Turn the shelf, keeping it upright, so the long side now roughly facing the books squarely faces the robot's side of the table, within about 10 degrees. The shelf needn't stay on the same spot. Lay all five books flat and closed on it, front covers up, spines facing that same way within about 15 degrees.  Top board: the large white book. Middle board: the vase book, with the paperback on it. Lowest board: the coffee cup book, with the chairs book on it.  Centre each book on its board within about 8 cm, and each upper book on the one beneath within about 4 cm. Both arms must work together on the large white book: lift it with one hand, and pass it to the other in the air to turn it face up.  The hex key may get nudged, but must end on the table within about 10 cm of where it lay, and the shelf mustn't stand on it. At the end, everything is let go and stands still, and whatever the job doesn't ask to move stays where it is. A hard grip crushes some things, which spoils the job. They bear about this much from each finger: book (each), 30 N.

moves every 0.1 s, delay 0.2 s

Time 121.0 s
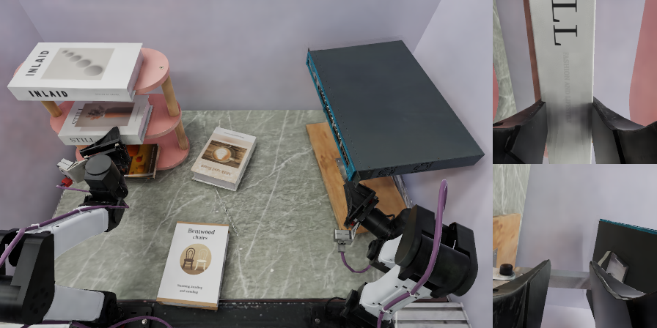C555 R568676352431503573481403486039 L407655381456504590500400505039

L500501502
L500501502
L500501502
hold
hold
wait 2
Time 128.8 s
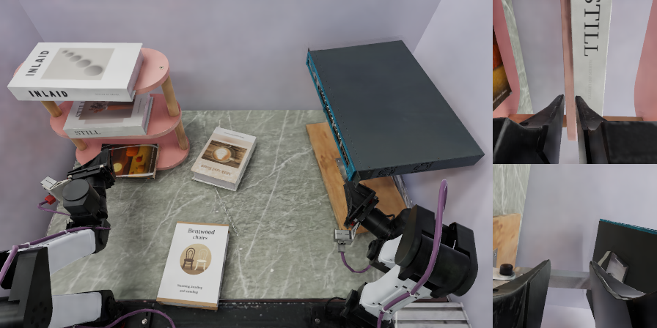C555 R568676352431503573481403486039 L400663370467504594501400505016

L505540491494515502523
L507542493493515501522
L507536495494514501516
L506535496495514500517
L506532497495513500516
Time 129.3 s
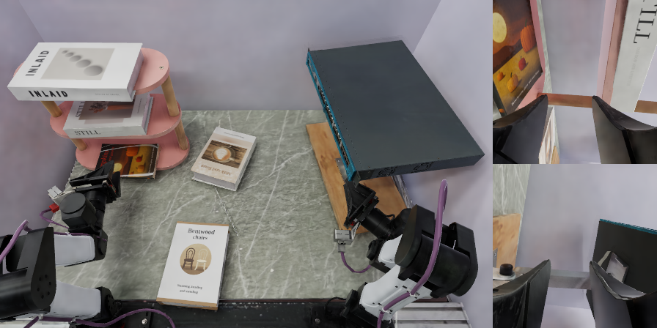C555 R568676352431503573481403486039 L401679366481514597499401514048

L505527498496512500512
L505516500499510502500
L503511503500508502500
L501509506501507502500
L499509507501506502500
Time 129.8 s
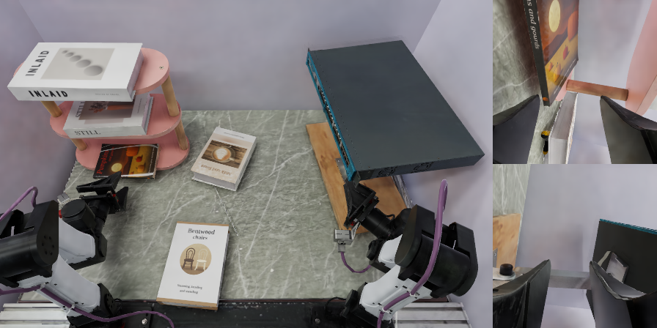C555 R568676352431503573481403486039 L402691364492524597497403524063

L496507509501505502500
L495501511503504503500
L495496512504504504500
L494496512504503504500
L493498512503502503500
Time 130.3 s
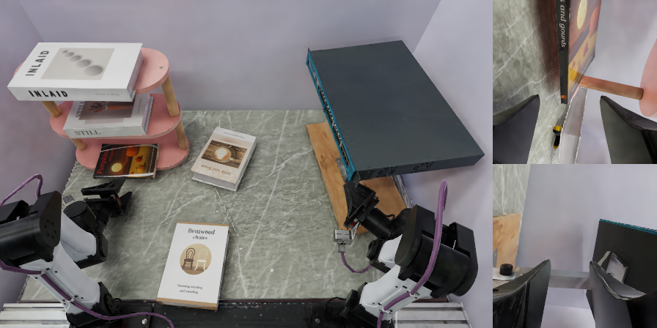C555 R568676352431503573481403486039 L403697364496528596496404528063

L492499513503501503500
L493499512503501503500
L493497510504501503500
L494494509504501503500
L494493509504501503500
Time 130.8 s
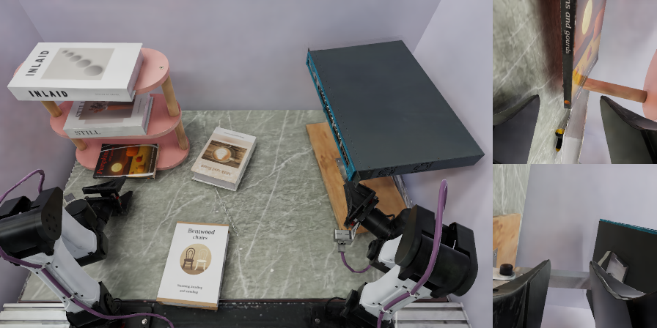C555 R568676352431503573481403486039 L402699366497529596496404529063

L494492509504501503500
L494492509504501503500
L495494507503501503500
L498497503502501502500
hold
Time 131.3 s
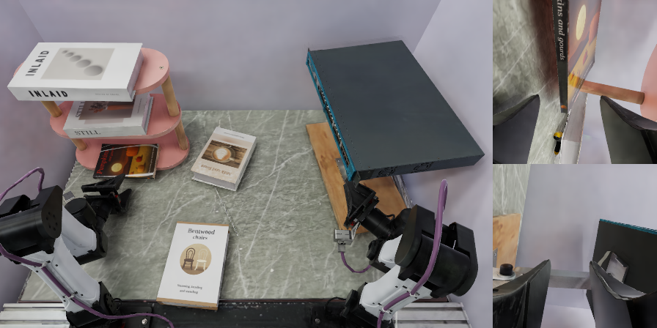C555 R568676352431503573481403486039 L401697368496526597498403526063

hold
hold
hold
hold
L499502502
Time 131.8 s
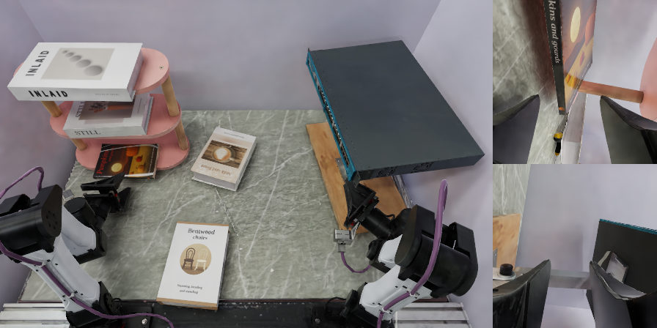C555 R568676352431503573481403486039 L401697368497525597499403525063

L499503505
L498504511
L498505516499500500500
L499505520
L499506519499500500500
L502510515
L504512511496501499500
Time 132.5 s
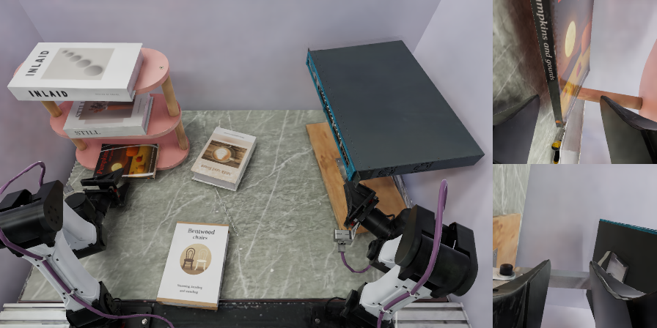C555 R568676352431503573481403486039 L399697374497523597500403523063

L504511509496501499500
L504509509496500500500
L504509509496500500500
L505510507496500499500
L504510507496500499500
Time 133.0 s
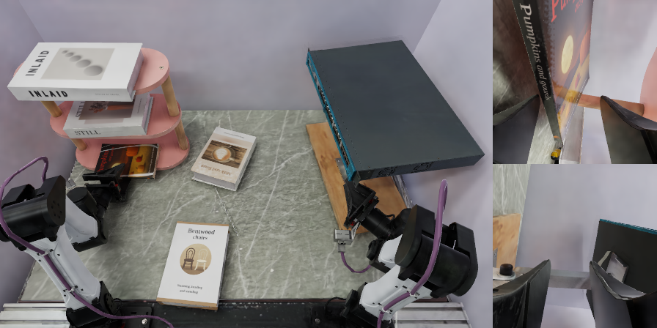C555 R568676352431503573481403486039 L399698378498523597501403523063

L503510507497500499500
L504508505497500499493
L504507503497500499493
L505506501497500499486
L505506501497500499486
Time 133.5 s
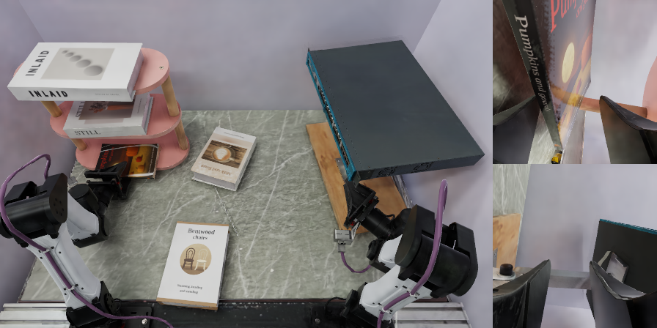C555 R568676352431503573481403486039 L399699380499523597501403523057

L505506501497500499486
L505506501497500499486
L504505501497499500486
L501504501498499500486
L500501501500499500486
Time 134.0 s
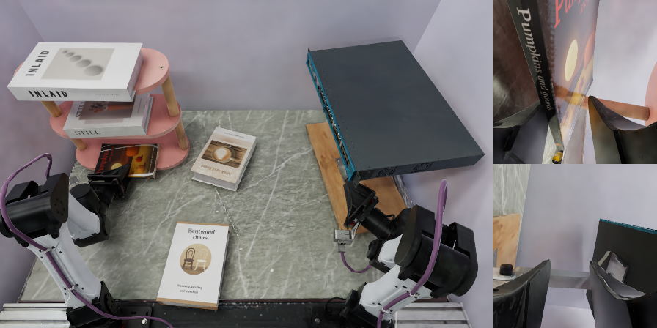C555 R568676352431503573481403486039 L400700380499525597501403525033

L499498501501500500486
L499496501502500500486
L499495501502500500488
L499496501502500500489
L500500499500500500490
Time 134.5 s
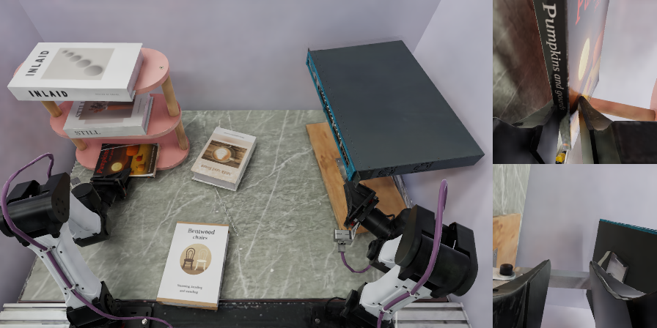C555 R568676352431503573481403486039 L400701381499525597501403525017

L500505497497500499491
L501508496496500499491
L501508496496500499495
L501508496496500499495
L501508496496500499495
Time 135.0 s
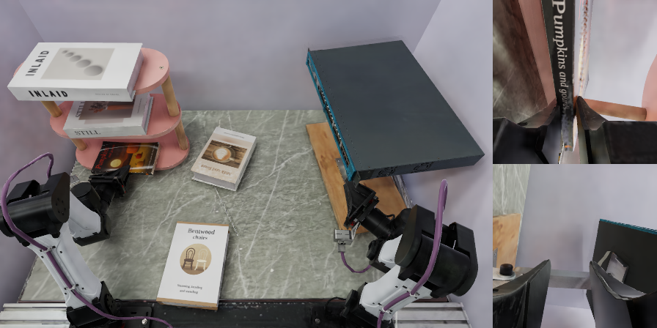C555 R568676352431503573481403486039 L400698382498522598501402522014

L501508496496500499490
L501508496496500499490
L501508496496500500490
L501508496497500500490
L501508496497500500490
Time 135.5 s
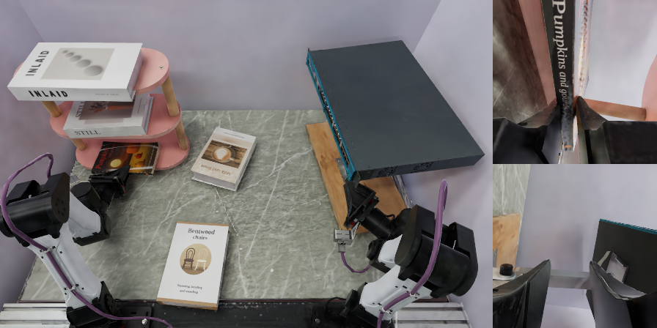C555 R568676352431503573481403486039 L400698382498522597501403522014

L501508496
L501508496
L501507497
L501507497
L500506497
L500506497
L500506498
L500506498
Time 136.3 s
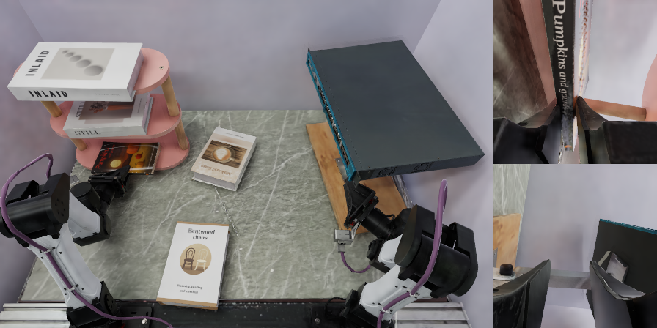C555 R568676352431503573481403486039 L400698381498522597501403522014

L500506499
L500506499
L500505499
L500506499
L500505499
L500505499
L500505499
L500505499
L500505499
L500505499
L500499499501500500490
L501492499504501500490
L502483498506501499490
L503474497509502499490
L505468494508504498490
L507461492508506497490
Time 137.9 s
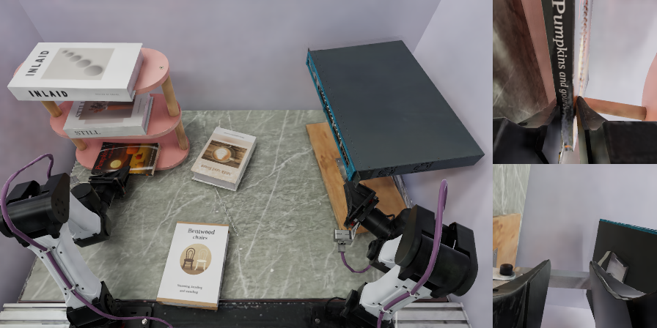C555 R568676352431503573481403486039 L400698380498522598501402522014

L507455481505508495490
L507450473504510494490
L507453477505509494490
L504452475506506492490
L502451475508504491490
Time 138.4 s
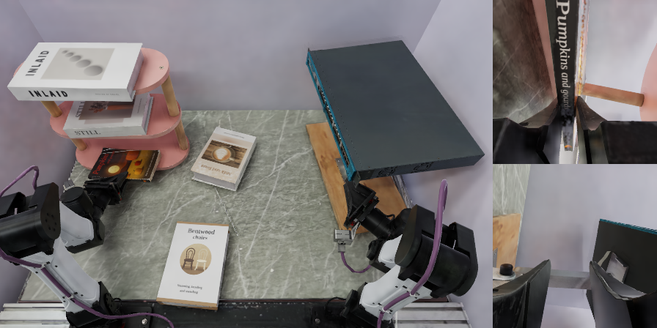C555 R568676352431503573481403486039 L401695372503528596501404528013

L501448471508502490490
L498442467510499490490
L496438465512496491490
L495428468516494493490
L495427486520496497490
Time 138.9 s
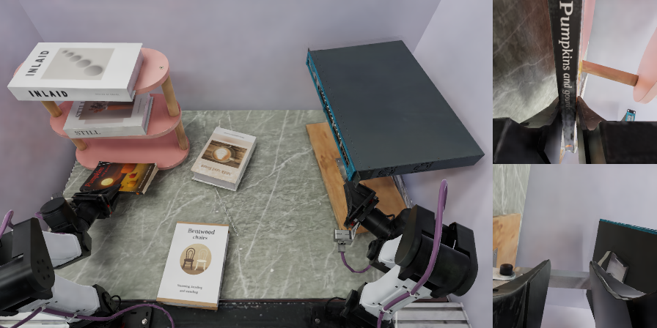C555 R568676352431503573481403486039 L401691355506538592493408539012

L496426505524499501490
L495420504527499503490
L494425506526499503490
L492422509528499505490
L494425514528500506490
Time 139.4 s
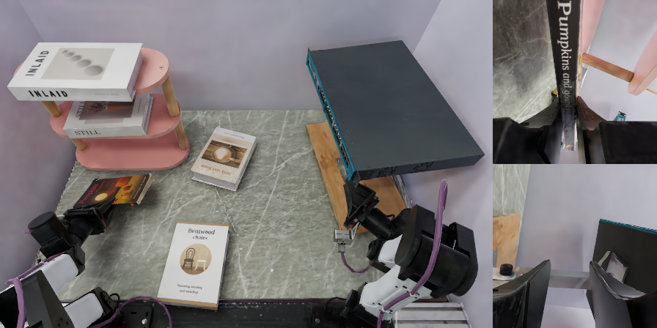C555 R568676352431503573481403486039 L401688345503542591484411542012

L494411510530499508490
L494411511530499508490
L493410512531499510490
L492417515530500509490
L492425516528500508490
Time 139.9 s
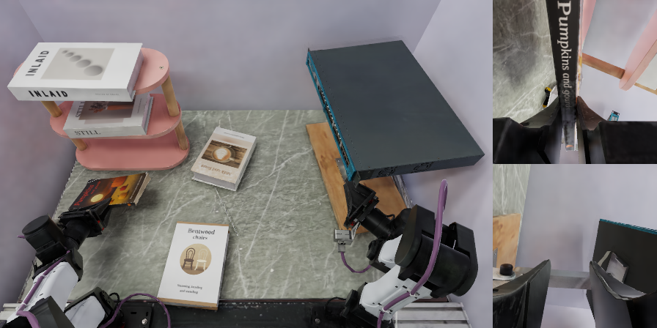C555 R568676352431503573481403486039 L401682343501538593484409537012

L491425516528500508490
L492424517528500508490
L492424516528501509490
L492428516527501510490
L492417507529499513490
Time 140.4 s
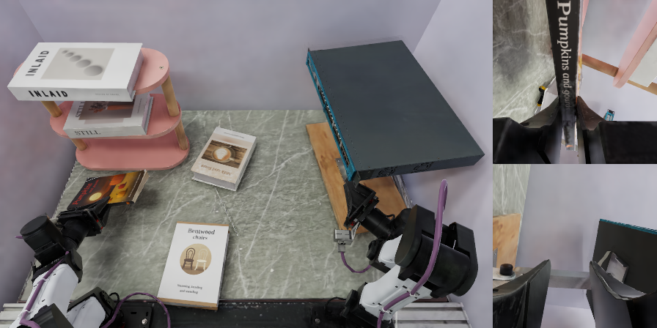C555 R568676352431503573481403486039 L401679344501535594482408535012

L495411503527497515490
L496426501523496514490
L498423501521496514490
L497437510513496511490
L499440518509496509490
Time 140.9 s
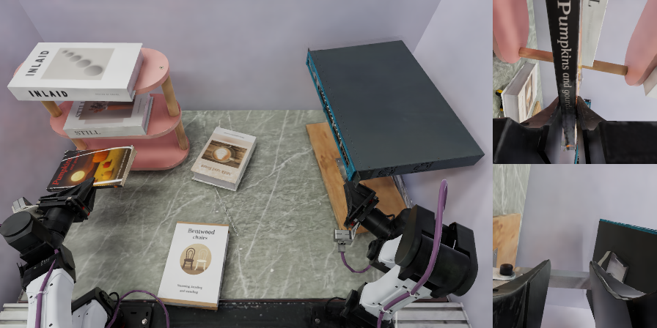C555 R568676352431503573481403486039 L400653345499511599492401510012

L501449523507497508490
L500461524506498507490
L495479517505496506490
L492488511505495506490
L492487507507495507490
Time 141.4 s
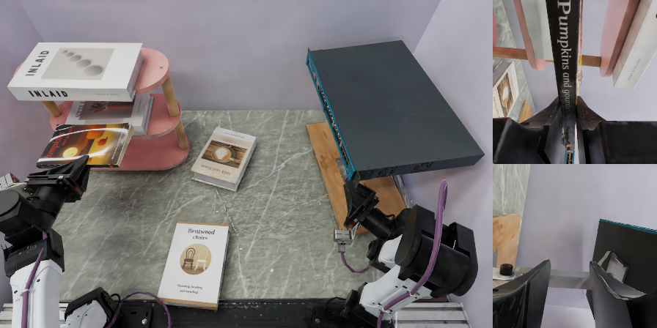C555 R568676352431503573481403486039 L403640351502510599493401511012

L493483505509496508490
L494481505509496508490
L495481505509497508490
L495481505509497508490
L496480504510498508490
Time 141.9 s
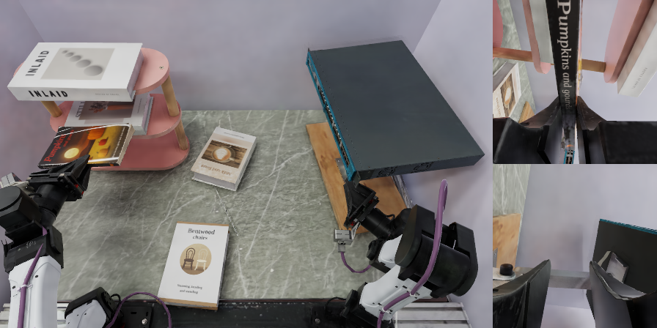C555 R568676352431503573481403486039 L402642351499513599492401513012

L497480503510499507490
L499480502509500506490
L500483501508500505490
L500488501506500503490
L500491501504500502490
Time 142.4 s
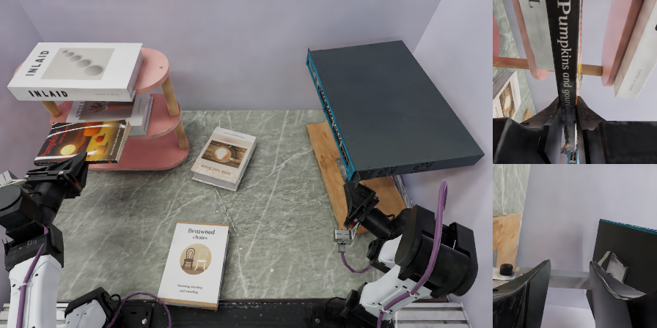C555 R568676352431503573481403486039 L401639352497508600497400508012

L500495500
hold
hold
L500502500
L500502500
